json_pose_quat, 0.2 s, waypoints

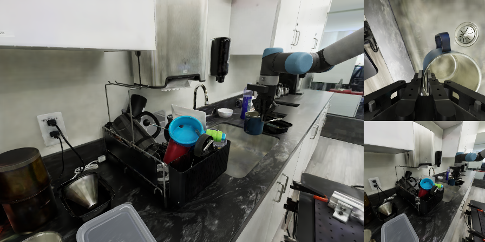R 543 -156 322, 0 0 -100, 95 -31 0, 6. Camera 282 675 588, 64 -68 -34, -73 -69 0
{"arm": {"position": [0.543, -0.156, 0.322], "rotation": [0.000, 0.808, 0.589, -0.002], "gripper": 0.006}}

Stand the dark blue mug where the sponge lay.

{"arm": {"position": [0.478, -0.036, 0.319], "rotation": [0.001, 0.739, 0.674, -0.002], "gripper": 0.000}}
